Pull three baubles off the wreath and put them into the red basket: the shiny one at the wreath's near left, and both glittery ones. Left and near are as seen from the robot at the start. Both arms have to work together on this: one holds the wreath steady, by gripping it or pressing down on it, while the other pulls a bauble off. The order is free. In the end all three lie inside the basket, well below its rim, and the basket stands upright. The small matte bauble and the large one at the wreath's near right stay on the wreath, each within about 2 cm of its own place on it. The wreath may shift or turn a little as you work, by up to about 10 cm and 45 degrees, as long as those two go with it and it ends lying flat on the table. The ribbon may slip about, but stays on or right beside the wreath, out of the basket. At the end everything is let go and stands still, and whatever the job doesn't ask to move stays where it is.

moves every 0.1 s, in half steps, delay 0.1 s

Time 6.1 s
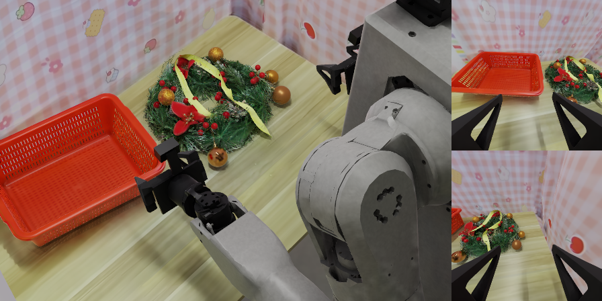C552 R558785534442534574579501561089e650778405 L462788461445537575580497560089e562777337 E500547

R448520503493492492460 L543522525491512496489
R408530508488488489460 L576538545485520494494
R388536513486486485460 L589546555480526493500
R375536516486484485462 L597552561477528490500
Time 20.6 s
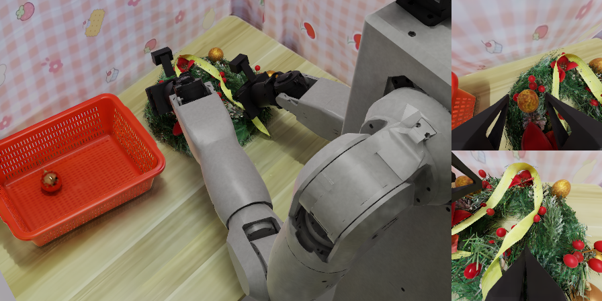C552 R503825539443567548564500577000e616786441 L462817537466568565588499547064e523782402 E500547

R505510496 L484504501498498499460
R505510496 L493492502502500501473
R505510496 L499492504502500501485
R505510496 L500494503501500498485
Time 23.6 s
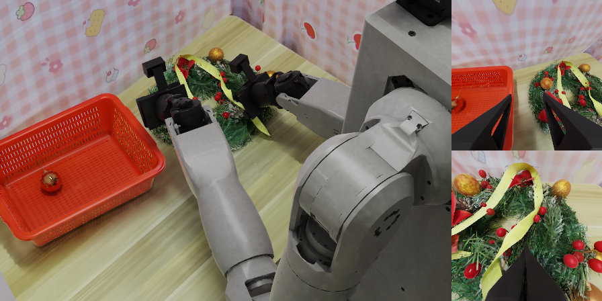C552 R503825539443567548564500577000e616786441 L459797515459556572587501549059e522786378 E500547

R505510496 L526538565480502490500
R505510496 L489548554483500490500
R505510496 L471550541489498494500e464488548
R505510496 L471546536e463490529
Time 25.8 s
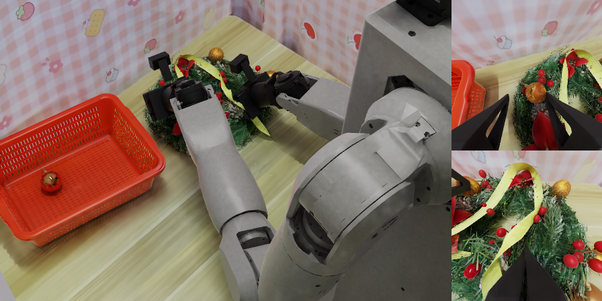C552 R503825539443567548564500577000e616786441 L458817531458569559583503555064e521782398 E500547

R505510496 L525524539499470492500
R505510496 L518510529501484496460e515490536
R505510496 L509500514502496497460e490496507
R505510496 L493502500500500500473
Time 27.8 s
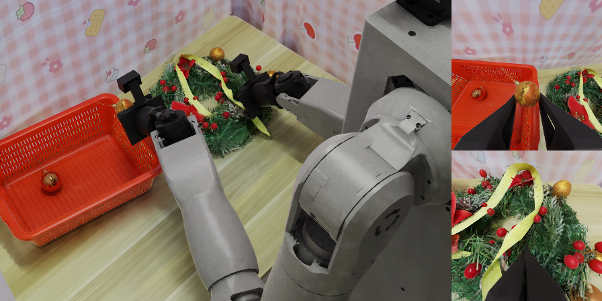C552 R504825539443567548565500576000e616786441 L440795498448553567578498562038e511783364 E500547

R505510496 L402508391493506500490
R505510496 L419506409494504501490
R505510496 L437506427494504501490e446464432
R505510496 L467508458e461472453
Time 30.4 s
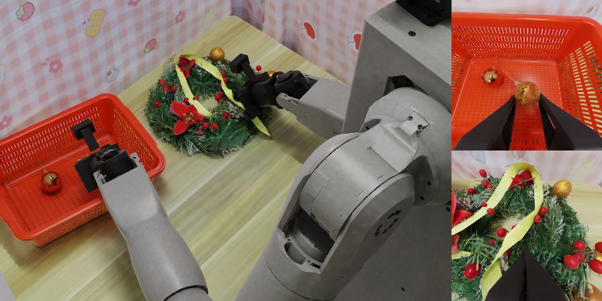C552 R504825539443567548564500576000e616786441 L423822488463574555582498558038e494777360 E500547

R504510498 L470532520490498497490
R504510498 L477530517491498496490
R505510496 L490512517495500496521e479492522
R505510496 L498498513500502500521e484492508
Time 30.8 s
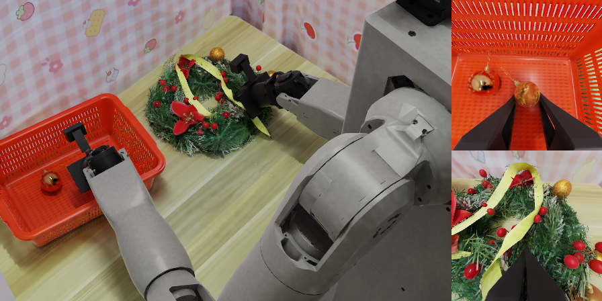C552 R504825539443567548565500576000e616786441 L419829489464579550581499559040e489776366 E500547

R504508498 L495490504500500503516
R504510498 L484490495
R505510496 L490494497
R505510496 L493496500
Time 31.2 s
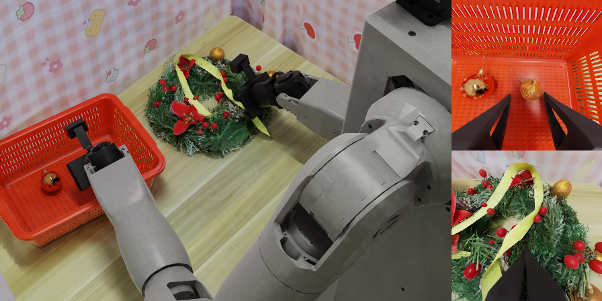C552 R504825539443567548565500576000e616786441 L419829490465579550581499559058e488775367 E500547

R504510498 L496498499
R504510498 L505470486506500505500
R505510496 L515442476514500511500
R504510498 L529410459524500515500
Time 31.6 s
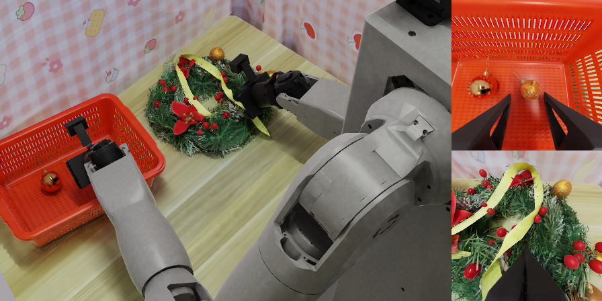C552 R504825539443567548565500576000e616786441 L420823490462576553581499558058e489775364 E500547

R504510498 L541398443528500519500e517488385
R505510496 L555392457532504521515e516484389
R505510496 L561388476532510524515
R504508498 L568428539514528511509
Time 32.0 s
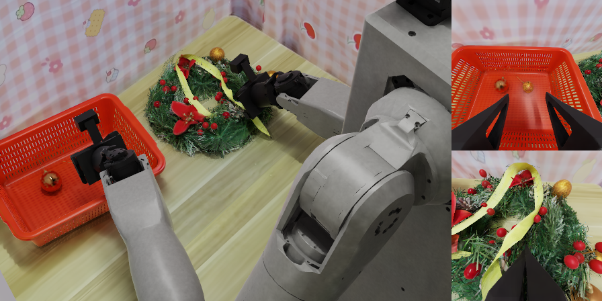C552 R504825539443567548565500576000e616786441 L427801483453557568582499557068e491773348 E500547

R504510498 L572468590497542500500
R504508498 L561476624494546501500
R504508498 L546464638498542503500
R504508498 L550472646496544502500e435482619
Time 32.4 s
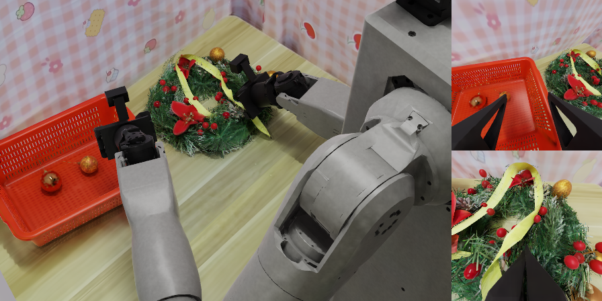C552 R504825539443567548564500576000e616786442 L442795500473555579595500532073e484770352 E500547

R504508498 L563482656494548501500e436476634
R504510498 L575482670494554498500e437470653
R504510498 L584478684494558498500e438460674
R504508498 L597478694493566500500e441448694
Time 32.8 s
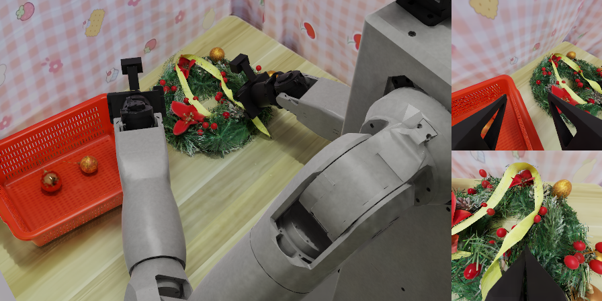C552 R504825539443567548564500576000e616786442 L450795517489557581599500514073e476768366 E500547

R504508498 L610480702489572502500e446436713
R504510498 L631484705485582504500e452422732
R504508498 L651486708481590505500e463406753
R504508498 L658498702478594509500e481396764
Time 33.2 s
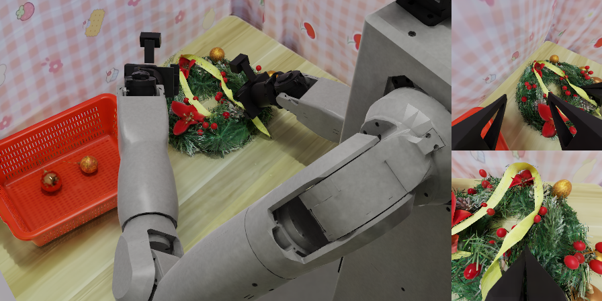C552 R504825539443567548564500576000e616786442 L462796537511561578599498487073e471763387 E500547

R504508498 L663512696477598510500e502388775
R504510498 L647536680480582510500e529406756
R504510498 L634560664483568512500e555422735
R504508498 L610562636487552510500e563438698
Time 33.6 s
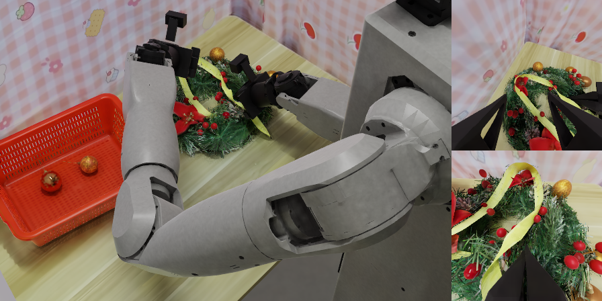C552 R504825539443567548564500576000e616786442 L475800552529565571593498464073e471757406 E500547

R504508498 L586556605491536508500e563454656
R504510498 L558534572494522505500e547468603
R504510498 L530510540498510503500e528482556
R505510496 L511492516
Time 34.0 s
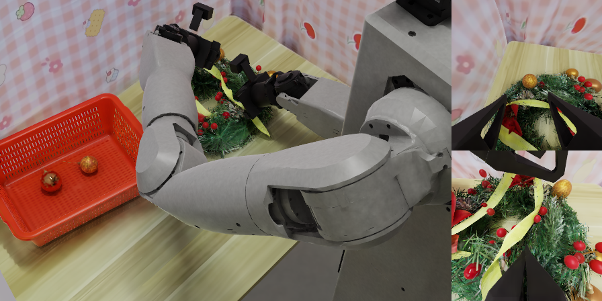C552 R504825539443567548564500576000e616786442 L488810567538570560585499447073e479751427 E500547

R505508496 L496494502
R504508498 L496500499
R505510496
R505510496
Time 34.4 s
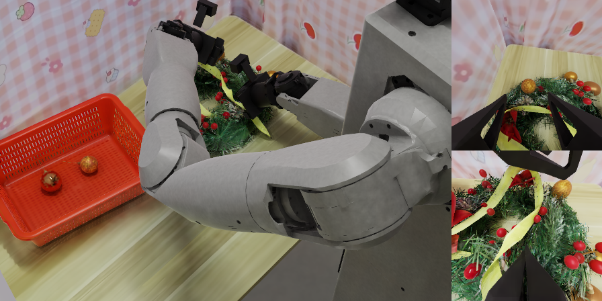C552 R504825539443567548565500576000e616786441 L489809568539569560584499446073e480751429 E500547

R505510496
R505510496
R505510496
R505510496
R505510496
R505510496
R504508498 L514514511
R504510498 L527528520
R505510496 L536536525
R505508496 L544536528
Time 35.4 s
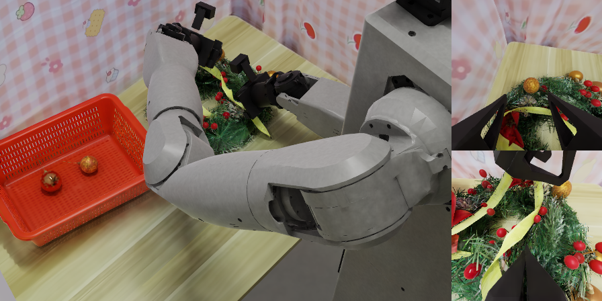C552 R504825539443567548565500576000e616786441 L489813569538570561585499447073e482751432 E500547

R504510498 L535530527
R505510496 L525526524
R505510496 L517524520
R504508498 L513522520
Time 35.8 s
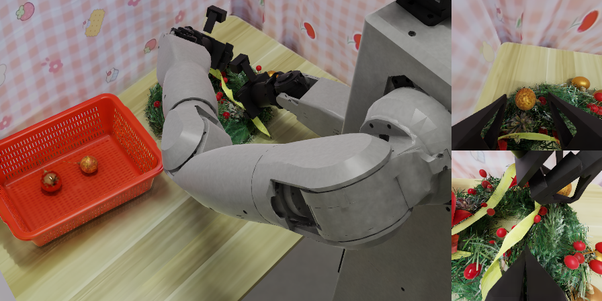C552 R504825539443567548565500576000e616786441 L494820574539569560584499446073e489750438 E500547

R504510498 L513512512
R505510496 L511500506
R505508496 L506498502
R504508498
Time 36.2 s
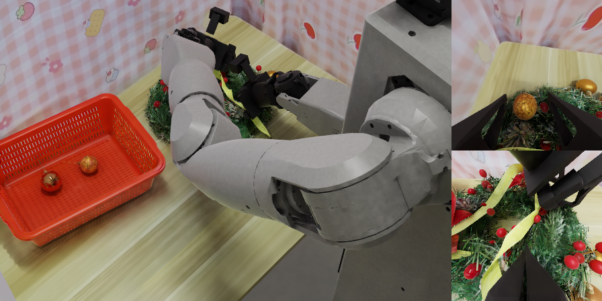C552 R504825539443567548565500576000e616786441 L496822576539569560584499446073e493749441 E500547

R505510496
R504508498
R504508498
R505510496
R505510496
R504508498
R505510496
R504508498
R505510496
R505510496 L498502499500500500487
R505510496 L498506496500500500487
R505510496 L498504499500500500460
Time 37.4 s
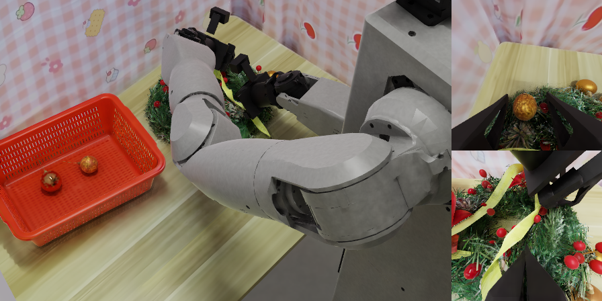C552 R504825539443567548565500576000e616786441 L496822576539569560584499446063e493749441 E500547

R505510496 L498502499500500500463
R505510496 L498500499500500500477
R504508498 L501502496498500499485
R504508498 L500502497498500499485
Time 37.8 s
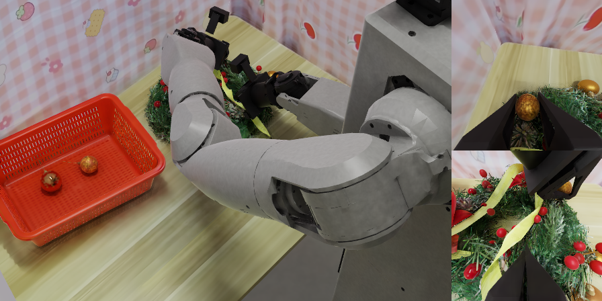C552 R504825539443567548565500576000e616786441 L496822576538569561585500447037e492749441 E500547

R504508498 L500502497498500499485
R505510496 L498484493
R505510496 L497464490
R504508498 L486444485
R504510498 L477432478
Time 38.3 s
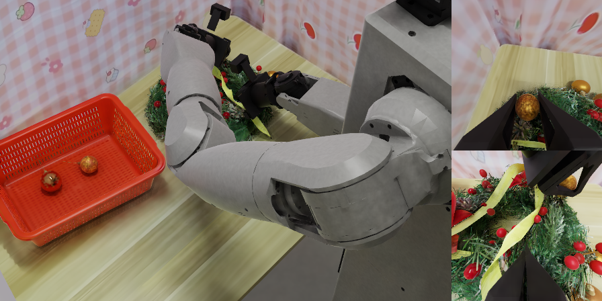C552 R504825539443567548565500576000e616786441 L496817575539570560584499446037e489750438 E500547

R504508498 L462410464
R504508498 L450396450
R505510496 L425418433507482500490
R504508498 L436464452507480500490
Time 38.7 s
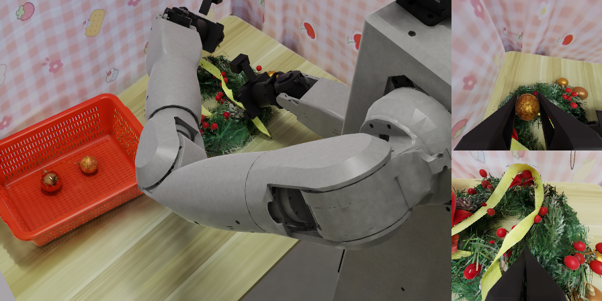C552 R504825539443567548565500576000e616786441 L490798568538569562585500448037e477751427 E500547

R504510498 L435494431505472496490e484544408
R504510498 L424506415506462495490
R504508498 L410494400513456492490e503564364
R504508498 L392508378508450496490e508560353
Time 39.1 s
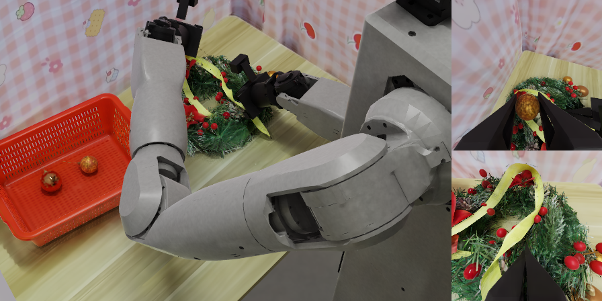C552 R504825539443567548565500576000e616786441 L477791557526563573594501466037e473757409 E500547

R504508498 L387516364507446498490e519560349
R504508498 L404520349505446496490e531558340
R504508498 L409518338504444498490e542554336
R504508498 L410522324503440500490e552552331
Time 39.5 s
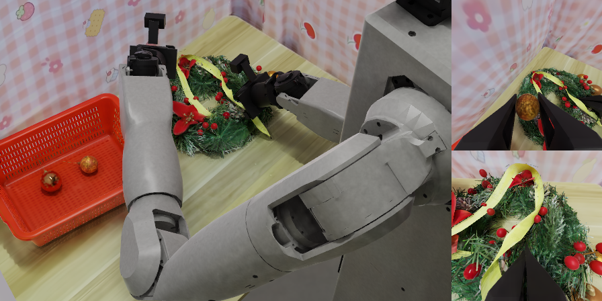C552 R504825539443567548565500576000e616786441 L460791540506559580600500492037e475765389 E500547

R504508498 L408524307503436500490e564548326
R504508498 L402524295503432500490e574542323
R504508498 L401526282502430501490e584538323
R504508498 L400526274502428501490e594532326
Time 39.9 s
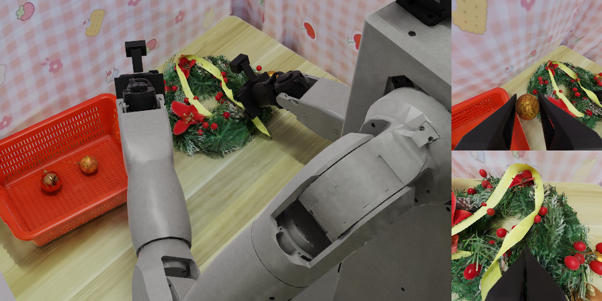C552 R504825539443567548565500576000e616786441 L449793521487557581599500516037e481771372 E500547

R504508498 L398526264502424501490e601528330
R504508498 L405524278502430501490e596520347
R504508498 L413524291502434501490e589514362
R504508498 L431520330500448500490e572506389
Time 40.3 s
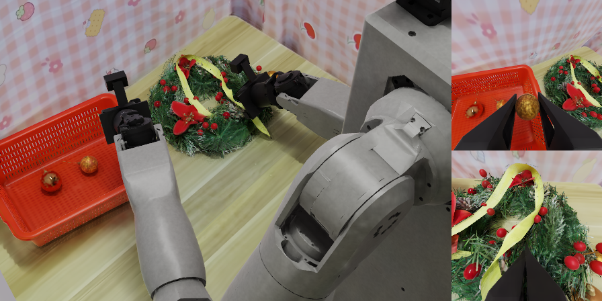C552 R504825539443567548565500576000e616786441 L438795500467556576591499541037e490775356 E500547

R502508497 L452518368500460500490e552502414
R504508498 L476514416498476499490e533500447
R504508498 L500512470498494499490
R504508498 L506500502
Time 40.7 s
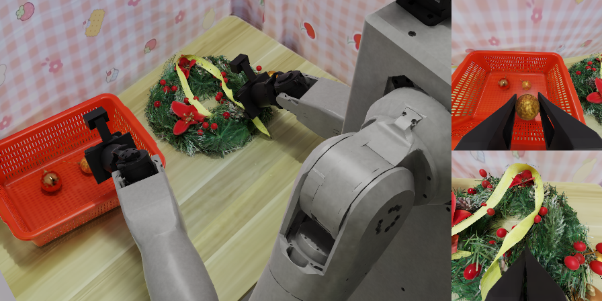C552 R504825539443567548565500576000e616786442 L430798479451556567581500559037e498775343 E500547

R504508498 L499494502
R504508498 L497496500
R504508498 L496496502
R504508498
R504508498
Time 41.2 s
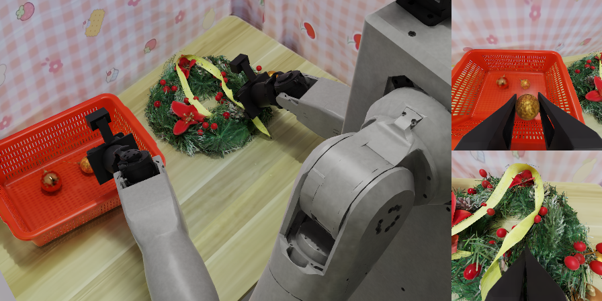C552 R504825539443567548565500576000e616786442 L431798480452556567581500559037e498775343 E500547

R504508498
R504508498
R504508498
R504508498
R504508498
R498498503503500502500 L477506487
R490486510508500509500 L452510474
R485474514510500513500 L424536468491500498490
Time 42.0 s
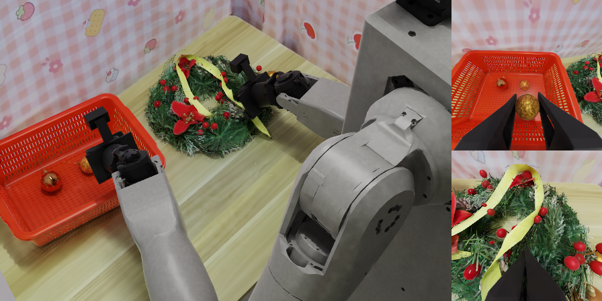C552 R503825539442566549565500576000e616786441 L429798480453556568581498558037e497775343 E500547

R482466514512500514500 L414560475486500495490
R486438512510500510500 L432578506480500487490
R490410507505500506500 L454582531476500485490
R509386492508500509540 L472568544480500487490
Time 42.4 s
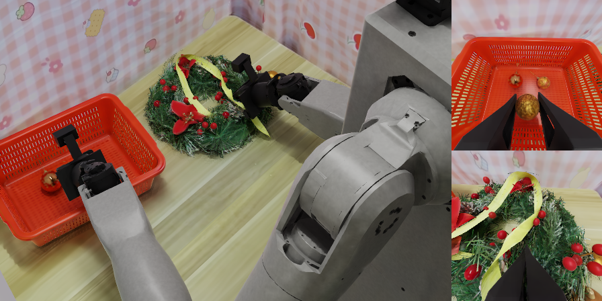C552 R503822539441563550564500576000e618787440 L415811476456566561581500559037e489772347 E500547

R526380479512500514540e547502481 L479556541486500489490
R542402464510500513540e563500470 L480546533487500490490e466490552
R551426463510500510540 L481544526489500492490e465486543
R533438473508500509540 L477534517491500496490
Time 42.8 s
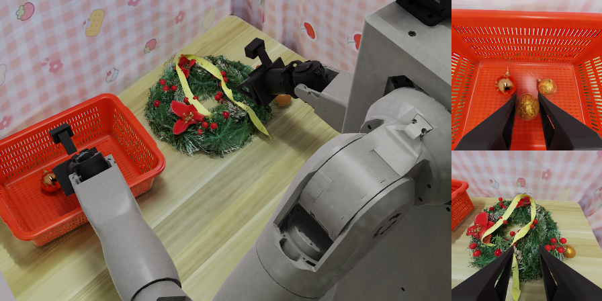C552 R510806534438558553564499576051e626787436 L413824484463576554582499558037e483772359 E500547

R518446483508500509525 L472524511492498497490
R501452498508500509509 L487514508494498498528
R494462505507500508500 L501506506498500499528
R490464510505502506500 L509504504500502500521e494496498
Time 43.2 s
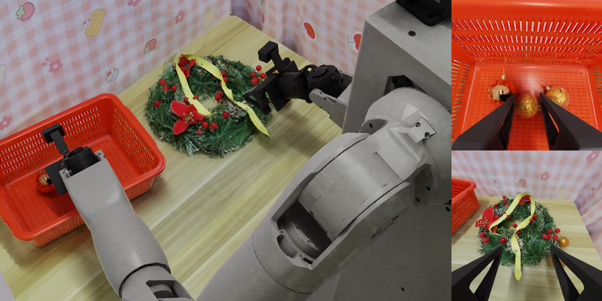C552 R515803529437557553564499577084e632786432 L408827486463578550581500559052e480770365 E500547

R490464510505502506500 L506506499e494496495
R488464509506500509500 L501504496
R488466509507500508500 L492496494
R491476506504500505500
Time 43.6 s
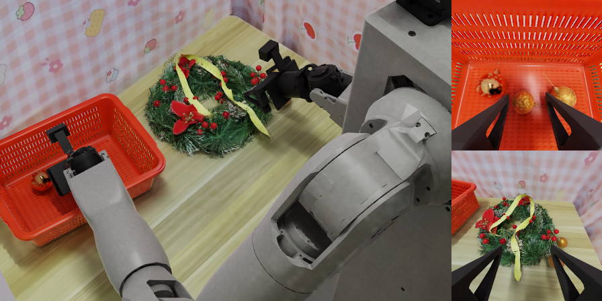C552 R515801530437556554565499576084e632786432 L409828487464579551581499558064e480770364 E500547

R495484504 L512480487503500502500
R496490502 L520454477508500506500
R499496502 L530426457514500508500
L536414442514500511500e504482398
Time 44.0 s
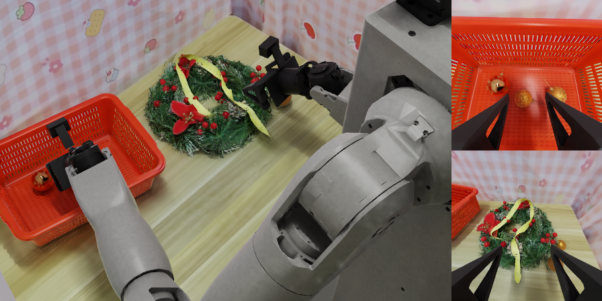C552 R515799531436554555565499576084e632786432 L411820485461575554581500558064e480770359 E500547

L541408438514502511500e503474392
L540406440514502511500
L531420448513500510500
L538440459510502507500
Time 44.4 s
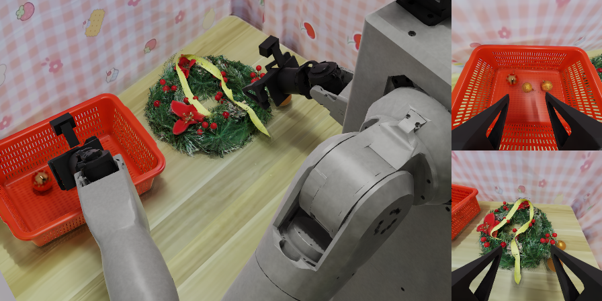C552 R515799531436554555565499576084e632786432 L416799475455564562581500559064e482766341 E500547

L530464470505502504500e497476450
L521480478503500502500e490476463
Re507500510 L504490488
Re507500510 L501498496
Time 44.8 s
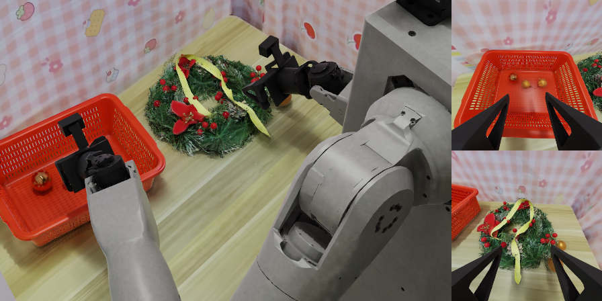C552 R515799531436554555565500576084e632786432 L421791470453560565581500559064e482763332 E500547

R502500504
L503504500
L503504500
hold
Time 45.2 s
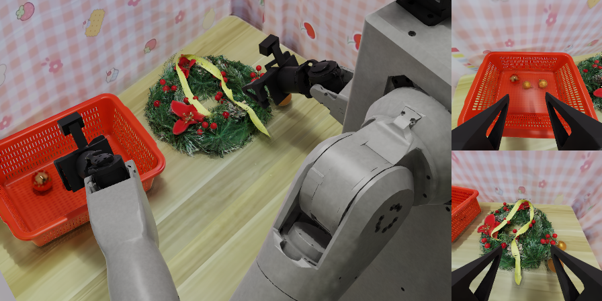C552 R515799531436554555565500576084e632786433 L421791469453560565581500559064e482762332 E500547

hold
hold
hold
hold
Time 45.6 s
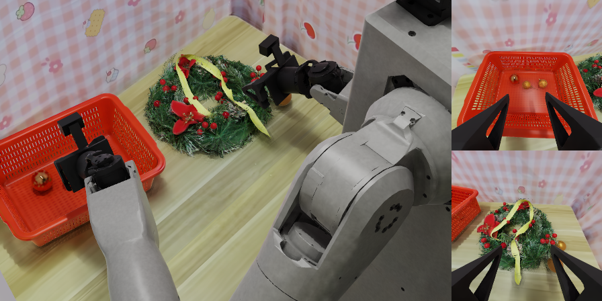C552 R515799531436554555565500576084e633786433 L421791469453560565581500559064e482762332 E500547

hold
hold
hold
hold
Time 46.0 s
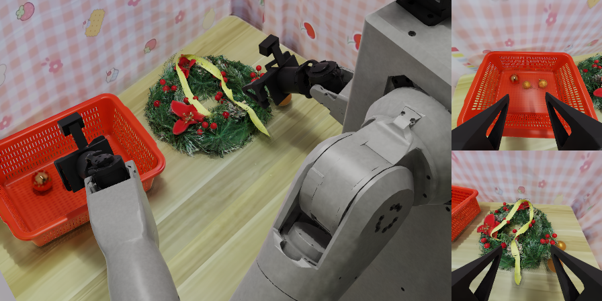C552 R515799531436554555565500576084e633786433 L421791469453560565581500559064e482762332 E500547

hold
hold
hold
hold
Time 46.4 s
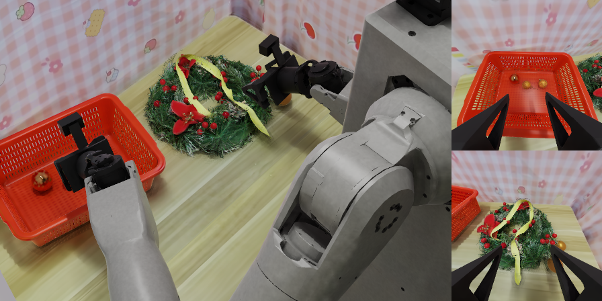C552 R515799531436554555565500576084e633786433 L421791469453560565581500559064e482762332 E500547

done
